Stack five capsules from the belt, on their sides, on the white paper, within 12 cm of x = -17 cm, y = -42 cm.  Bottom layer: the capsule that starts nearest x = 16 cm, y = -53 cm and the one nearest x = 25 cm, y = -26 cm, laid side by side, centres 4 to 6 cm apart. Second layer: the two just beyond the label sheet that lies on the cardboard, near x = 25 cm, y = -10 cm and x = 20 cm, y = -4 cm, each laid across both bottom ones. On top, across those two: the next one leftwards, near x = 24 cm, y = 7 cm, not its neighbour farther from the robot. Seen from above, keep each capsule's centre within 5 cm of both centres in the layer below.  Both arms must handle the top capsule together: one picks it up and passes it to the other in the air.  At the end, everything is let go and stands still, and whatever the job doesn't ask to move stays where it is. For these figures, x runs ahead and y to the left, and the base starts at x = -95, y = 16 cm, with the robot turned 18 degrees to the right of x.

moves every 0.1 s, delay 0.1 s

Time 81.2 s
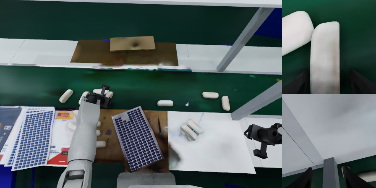C560 R640688297509597523408499538045e670560213 L439720362518587545593500464061e446651232 E500560

L499499500500500500466
L498498501501500500479
L498499500500500500490
L498499500500500500490
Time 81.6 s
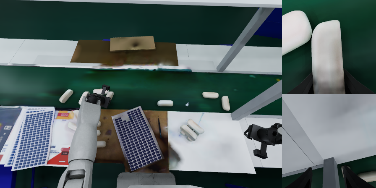C560 R640688297509597523408499538045e670560213 L439720363518587546593500463038e446651233 E500560

L499499500500500500490
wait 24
L499498500
R491497500500499499521 L499493500
R482496501501497499521 L500488500
R474495502502495500513 L501475500
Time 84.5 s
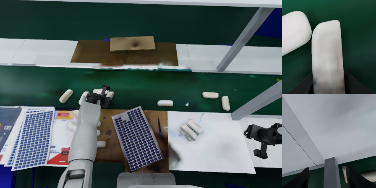C560 R639688297511597523407502537064e670560214 L439719362519587545593499463038e445651232 E500560

R470495502503495501500 L501462501
R473495502503495500500 L504458500502504501490
R475495501502495499500 L510461497501509501490e490499493
R475495500502495499500 L516467492501513501490e488498493
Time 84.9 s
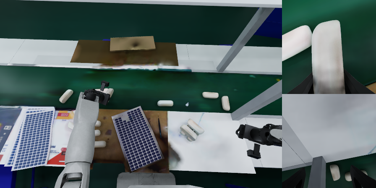C560 R630686297509596527405500531065e670562214 L441708362521587545592498460038e443651230 E500560

R473495501503494500500 L520471491501514501490
R473495501503494500500 L526478488501516500490
R474496500502494499500 L526483487501517501490
R474496501503493500500 L526487487501518501490
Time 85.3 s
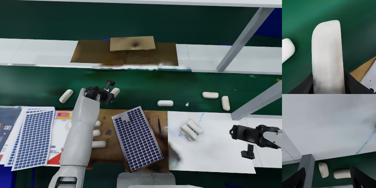C560 R620685298508595531403501523065e669564216 L453699357531587538580498440038e437650228 E500560

R473495501503493500500 L528489486501519501490e490497498
R474495500503494500500 L527490488501520501490e493497500
R473495501503494500500 L529490489502519500490
R473495501503493500500 L531490488501520500490
